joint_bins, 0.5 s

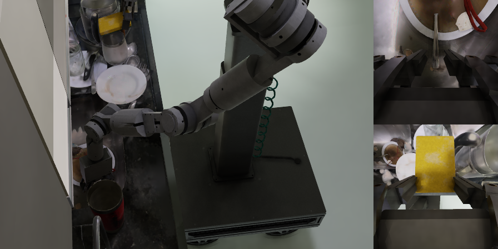R joints 124 -87 -113 -109 16 121 47, 433 -195 367, 25 2 -97, 4 -100 -1, 64. L joints 51 98 -48 -22 -27 47 25, 577 264 46, 12 -4 -99, -91 -40 -10, 34. Torso joints 235. Base. Camera 374 1047 1429, -7 -59 -81, -99 12 0

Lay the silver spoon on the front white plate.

128 128 128 128 128 128 128 207 122 135 127 150 123 116 136 122 128 128 128 128
